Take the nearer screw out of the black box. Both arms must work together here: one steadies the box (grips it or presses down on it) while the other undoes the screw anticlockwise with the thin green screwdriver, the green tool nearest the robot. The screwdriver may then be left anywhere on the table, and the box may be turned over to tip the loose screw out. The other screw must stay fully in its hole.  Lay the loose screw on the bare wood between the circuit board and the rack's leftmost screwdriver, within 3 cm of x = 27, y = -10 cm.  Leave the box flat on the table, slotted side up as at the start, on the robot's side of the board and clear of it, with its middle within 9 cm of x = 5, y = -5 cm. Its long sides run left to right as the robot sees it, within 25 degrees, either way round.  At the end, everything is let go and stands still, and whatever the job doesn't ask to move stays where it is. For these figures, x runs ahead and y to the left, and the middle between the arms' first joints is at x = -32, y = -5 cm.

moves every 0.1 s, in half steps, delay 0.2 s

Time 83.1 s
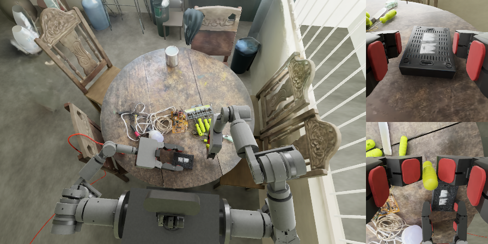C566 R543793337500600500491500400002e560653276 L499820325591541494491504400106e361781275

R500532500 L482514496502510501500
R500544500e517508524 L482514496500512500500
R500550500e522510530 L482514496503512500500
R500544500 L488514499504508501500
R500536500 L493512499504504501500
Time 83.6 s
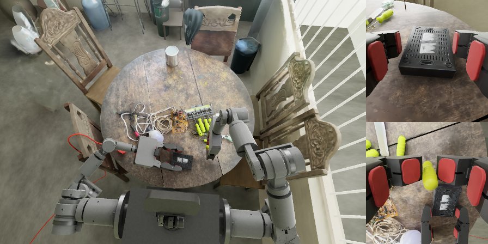C566 R543799336501600500491500400002e561655279 L498820324591540488486503401106e361780278

R500500500 L500500500500500500500
R500500500 L500500500500500500500
R500506500 L503498502
R500506500
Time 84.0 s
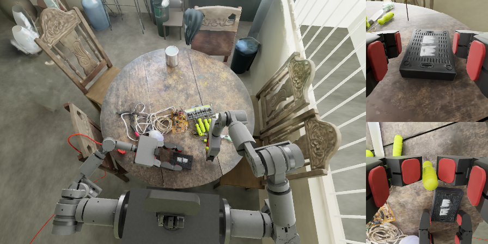C566 R543804336501600500491500400002e562656281 L498819325591539489486503401106e361780279

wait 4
L498500499
L497502498502498501500
L498502496502496504500
L497502495502496504500
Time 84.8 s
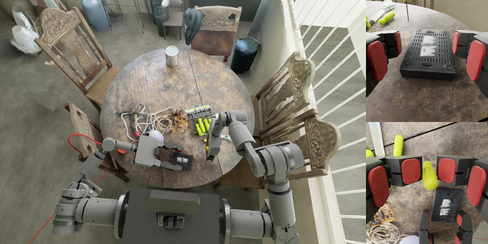C566 R543805336500600500491500400002e562656282 L498819325591539489487503401106e361780278

L495502496503496502500
L495504496
L498502496500498503500
L500502497
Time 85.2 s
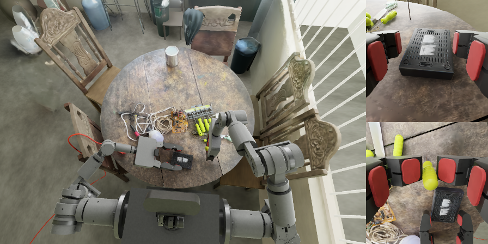C566 R543805336500600500491500400002e562656282 L498819325591541493490505401106e359780275

L498504499
L496504499
L496504499
L497504498
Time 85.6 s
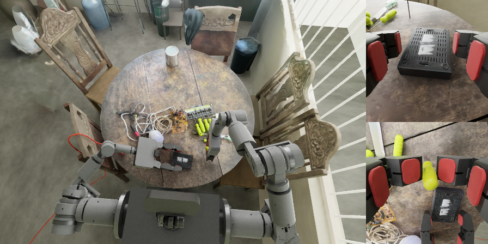C566 R543805336500600500491500400002e562656282 L497819324590542494491505401106e359780275

L497504498
L497504498
L496504499
L497504500
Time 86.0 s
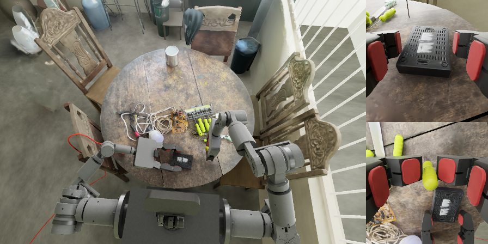C566 R543805336500600500491500400002e562656282 L497820324590542493490505401106e359780274

L498506499
L498506499
L498506499
L500500500
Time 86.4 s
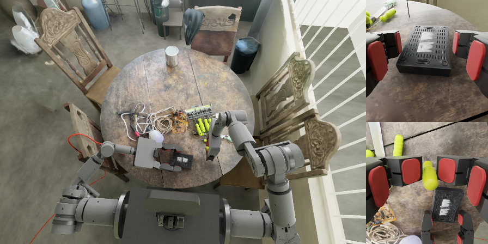C566 R543805336500600500491500400002e562656282 L497820324591542494490506401106e359780274

hold
hold
hold
hold
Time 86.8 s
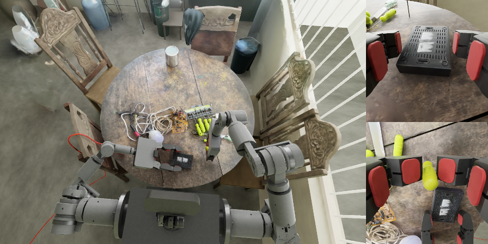C566 R543805336500600500491500400002e562656282 L497820324591542494491506401106e359780274

L499502502
L498502503
L498500503
L498500503
L499504502
L499506502
